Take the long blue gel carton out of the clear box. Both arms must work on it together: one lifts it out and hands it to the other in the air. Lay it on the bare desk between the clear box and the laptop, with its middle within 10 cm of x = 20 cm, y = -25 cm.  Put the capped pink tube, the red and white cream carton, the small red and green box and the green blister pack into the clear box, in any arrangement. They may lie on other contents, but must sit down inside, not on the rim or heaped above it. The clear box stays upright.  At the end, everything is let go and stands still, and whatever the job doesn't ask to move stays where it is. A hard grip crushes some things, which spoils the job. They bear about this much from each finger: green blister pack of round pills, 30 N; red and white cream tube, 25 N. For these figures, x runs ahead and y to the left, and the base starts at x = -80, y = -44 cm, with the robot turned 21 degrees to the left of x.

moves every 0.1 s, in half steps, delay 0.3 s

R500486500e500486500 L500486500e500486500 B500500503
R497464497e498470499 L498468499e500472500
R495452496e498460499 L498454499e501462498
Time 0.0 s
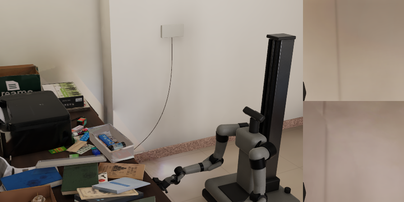C520 R502873784426565486464478591089e616820814 L553874650435566462467520592089e659820701

R495448496e497458501 L498450499e501460498
R495448496e497456501 L496448499e501458498
R495448496e498456499 L498450499e500456500
R495446496e498456499 L498452499e500456500
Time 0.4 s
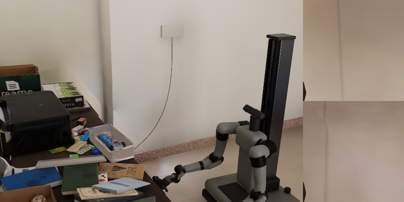C520 R502869784426566486464478591089e616816814 L554871649435566462467520592089e659816701

R495446496e498454499 L498450499e500456500
R495446496e497454501 L498450499e501456498
R495446496e497454501 L499452497e501456498
R495446496e498456499 L498452499e500456500
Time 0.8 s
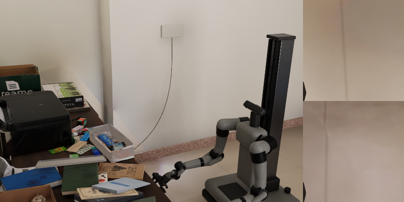C520 R502862784426566486464478591089e616809814 L554863649435566462467520592089e659810701

R495448496e498456499 L498450499e500456500
R495446496e498454499 L498450499e501456498
R494446498e497454501 L499452497e501456498
R495446496e497454501 L498450499e500456500
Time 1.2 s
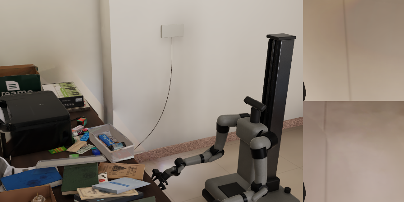C520 R502855784426566486464478591089e616802814 L554857649435566462467520592089e659803701

R495448496e498454499 L498450499e500456500
R497448497e498456499 L498450499e501456498
R497448497e498456499 L499452497e501456498
R495446496e498456499 L498452499e500456500
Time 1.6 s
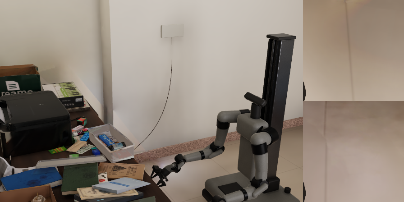C520 R502848784426566486464478591089e616795814 L554850649435566462467520592089e659796701

R495446496e497454501 L498450499e500456500
R494446498e497454501 L498450499e501456498
R494446498e498454499 L499450497e501456498
R495448496e498456499 L498450499e500456500
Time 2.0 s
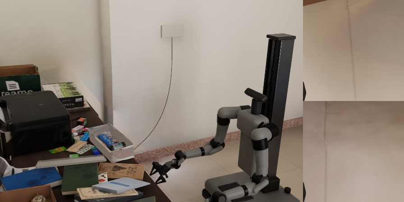C520 R502842784426566486464478591089e616789814 L554843649435566462467520592089e659790701

R495448496e498454499 L498450499e500456500
R494448498e497454501 L498450499e500456500
R495446496e497454501 L499450497e501456498
R495448496e498456499 L499452497e501456498
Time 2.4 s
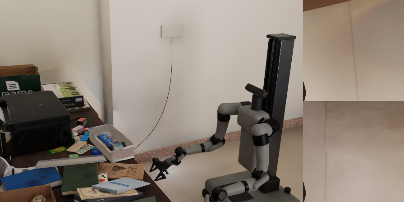C520 R502835784426566486464478591089e616782814 L554836649435566462467520592089e659782701

R497448497e498456499 L498450499e501456498
R497448497e498454499 L498450499e500456500
R494448498e497454501 L498450499e500456500
R494448498e497454501 L498450499e500456500
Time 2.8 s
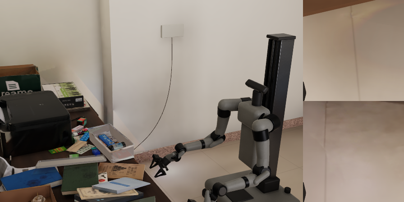C520 R502828784426566486464478591089e616775814 L554829649435566462467520592089e659776701

R497448497e498456499 L499452497e501456498
R497448497e498456499 L499450497e501456498
R495448496e497454501 L498450499e501456498
R494446498e497454501 L498450499e500456500
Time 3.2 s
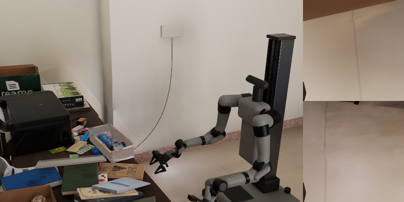C520 R502820784426566486464478591089e616767814 L554822649435566462467520592089e659768701

R494448498e498454499 L498450499e500456500
R497448497e498454499 L498450499e500456500
R497448497e498454499 L499450497e501456498
R496448499e498456499 L499450497e501456498
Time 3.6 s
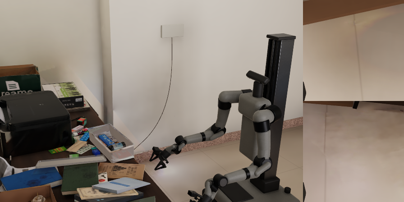C520 R502813784426566486464478591089e616760814 L554815649435566462467520592089e659761701

R495446496e497454501 L498450499e501456498
R494446498e497454501 L498452499e500456500
R494448498e498454499 L498450499e500456500
R495448496e498456499 L498450499e500456500
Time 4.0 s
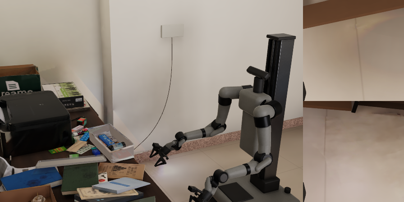C520 R502807784426566486464478591089e616754814 L554808649435566462467520592089e659754701

R495446496e497456501 L499452497e501456498
R495448496e497456501 L498450499e501456498
R496448499e498454499 L498450499e500456500
R496448499e498454499 L497450501e500456500
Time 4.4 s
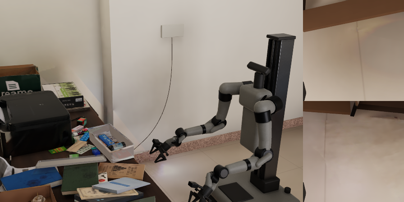C520 R502799784426566486464478591089e616746814 L554801649435566462467520592089e659747701

R497448497e498454499 L498450499e500456500
R494448498e497454501 L498450499e501456498
R494448498e497454501 L499452497e501456498
R495448496e498456499 L498452499e500456500
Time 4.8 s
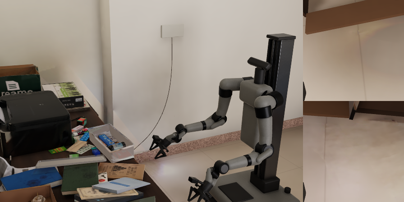C520 R502793784426566486464478591089e616740814 L554794649435566462467520592089e659740701

R495448496e498456499 L497450501e500456500
R497448497e497454501 L498450499e500456500
R495448496e497454501 L498452499e501456498
R494448498e498454499 L498450499e501456498
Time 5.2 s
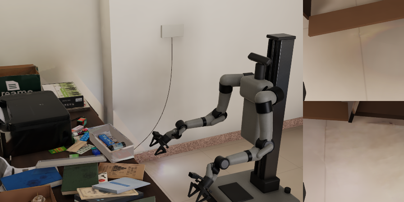C520 R502785784426566486464478591089e616732814 L554787649435566462467520592089e659733701

R494448498e498456499 L498450499e500456500
R497448497e498456499 L497450501e500456500
R497460497e497468501 L498462499e500468500
R497474497e497480501 L498476499e500482500
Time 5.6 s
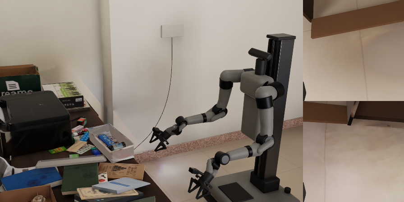C520 R502779784426566486464478591089e616726814 L554780649435566462467520592089e659727701

R494484498e498492499 L498490499e500492500
R496490499e498494499 L500494500e500496500
R497490497e498494499 L498494499e500496500
R497490497e498494499 L497494501e500496500
